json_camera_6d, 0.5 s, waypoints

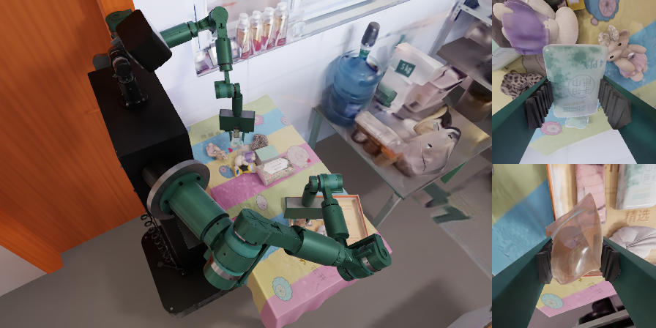R 213 226 1249, 1 55 83, 100 1 -1, 39. L -41 -118 1475, -3 57 82, -100 -7 1, 48. Camera 1230, 0 -58 -81
{"right": {"position": [0.213, 0.226, 1.249], "rotation": [0.012, -0.833, 0.554, 1.000, 0.006, -0.013], "gripper": 0.039}, "left": {"position": [-0.041, -0.118, 1.475], "rotation": [-0.064, 0.816, -0.574, -0.998, -0.068, 0.014], "gripper": 0.048}}

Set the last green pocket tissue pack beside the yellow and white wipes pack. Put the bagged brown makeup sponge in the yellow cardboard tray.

{"right": {"position": [0.243, 0.253, 1.224], "rotation": [-0.025, -0.830, 0.557, 1.000, -0.027, 0.006], "gripper": 0.000}, "left": {"position": [-0.042, -0.118, 1.478], "rotation": [-0.059, 0.820, -0.570, -0.998, -0.065, 0.010], "gripper": 0.007}}
